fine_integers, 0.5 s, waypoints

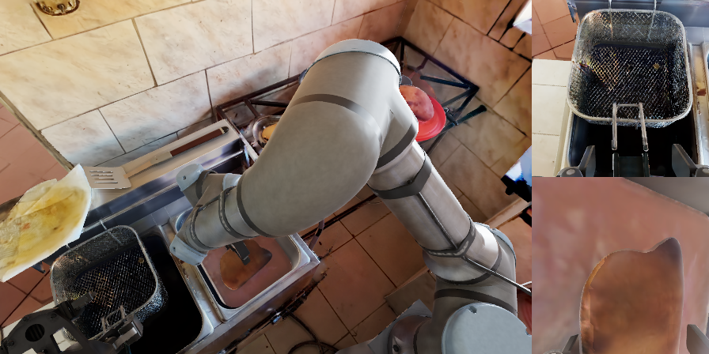R 446 -102 708, -51 -9 -85, -84 -14 52, 87. L 349 197 1003, 48 3 -88, 7 -100 0, 69. Camera 156 1 1562, 47 -32 -82, -56 -83 0
44589,-10204,70752,20501,-17273,-4837,8727,34869,19693,100275,-30293,-1064,-7748,6855

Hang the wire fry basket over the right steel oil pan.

40135,-11012,70896,18719,-17735,-6244,8739,34877,19694,100287,-30296,-1072,-7743,6860
